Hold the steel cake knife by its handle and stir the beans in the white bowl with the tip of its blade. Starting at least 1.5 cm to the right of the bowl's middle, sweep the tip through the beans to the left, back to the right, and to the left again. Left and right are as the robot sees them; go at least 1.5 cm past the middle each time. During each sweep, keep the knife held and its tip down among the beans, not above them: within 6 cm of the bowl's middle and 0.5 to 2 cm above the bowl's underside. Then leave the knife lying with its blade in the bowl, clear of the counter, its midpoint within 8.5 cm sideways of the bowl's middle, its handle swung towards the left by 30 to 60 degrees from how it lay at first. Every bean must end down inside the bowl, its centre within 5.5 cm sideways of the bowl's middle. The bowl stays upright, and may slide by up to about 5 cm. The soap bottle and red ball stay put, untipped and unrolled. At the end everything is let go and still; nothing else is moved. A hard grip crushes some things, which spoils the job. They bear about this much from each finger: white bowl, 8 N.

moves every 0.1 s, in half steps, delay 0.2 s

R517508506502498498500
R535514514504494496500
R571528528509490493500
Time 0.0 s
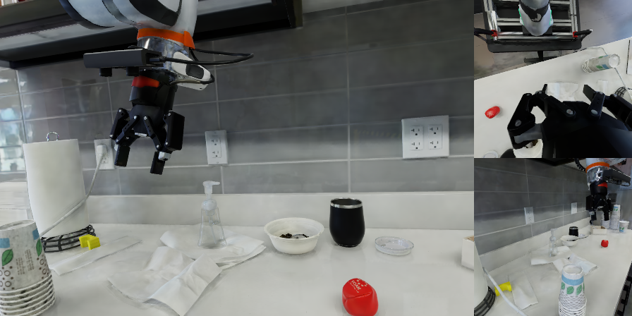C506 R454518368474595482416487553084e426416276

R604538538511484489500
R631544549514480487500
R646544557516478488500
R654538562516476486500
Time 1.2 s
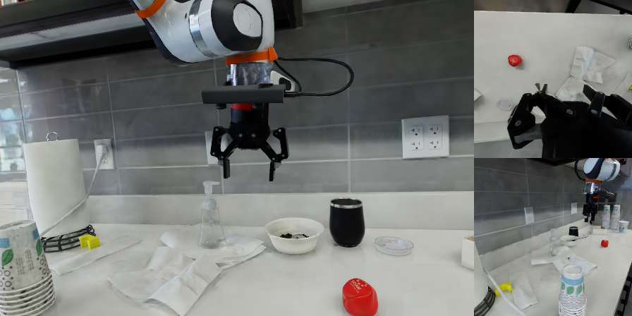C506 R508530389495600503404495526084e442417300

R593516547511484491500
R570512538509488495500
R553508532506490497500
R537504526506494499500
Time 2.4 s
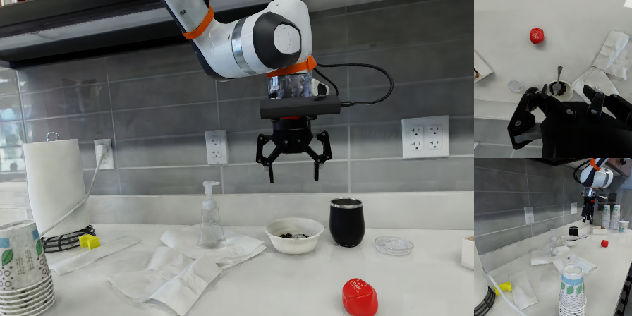C506 R527534397502600509401500515084e450421311

R506500505
hold
hold
hold
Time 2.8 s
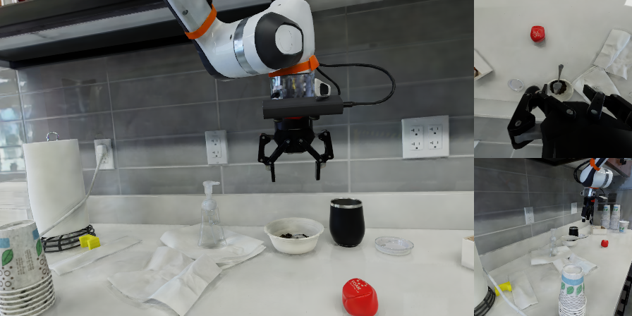C506 R528533398502599510401500514084e451421311

hold
hold
R500518504498500500462
R499538510496500502462
R500578516494500501466
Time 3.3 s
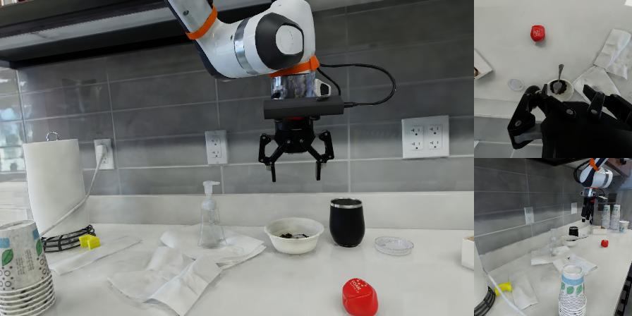C506 R528534398502599510401500514080e451422312

R499610522494500501475
R499628524494500501483
R500632520494500501492
R500612516
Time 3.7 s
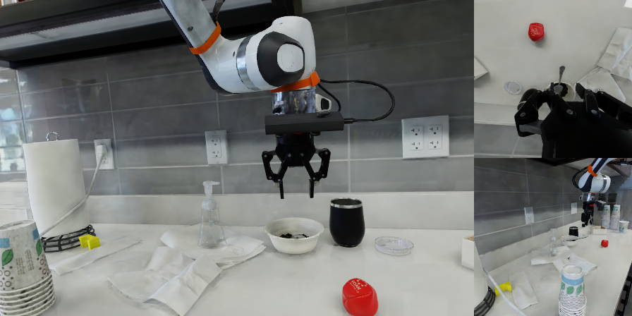C506 R528546399501600508401500515046e454425317

R500592514
R501562512
R499542510
R499524508
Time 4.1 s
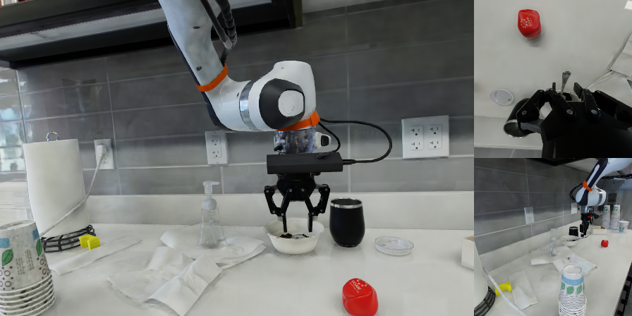C506 R528562400501600506401500515046e459431325

R497514506
R497508506
R495506506
R495502506
